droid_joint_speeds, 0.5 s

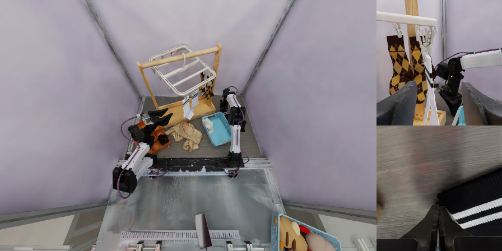R joints -2 148 133 -63 -2 10, 512 -307 15, 20 4 -98, -20 -98 -8, 0. L joints -12 46 24 63 33 -25, 237 144 393, 50 -67 54, -80 -60 0, 42. Camera -188 4 950, 50 2 -86, -1 -100 -3

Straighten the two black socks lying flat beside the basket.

[-0.03, 0.03, 0.05, -0.03, -0.01, -0.03, 1.00, 0.00, 0.00, 0.00, 0.00, 0.00, 0.00, 0.52]
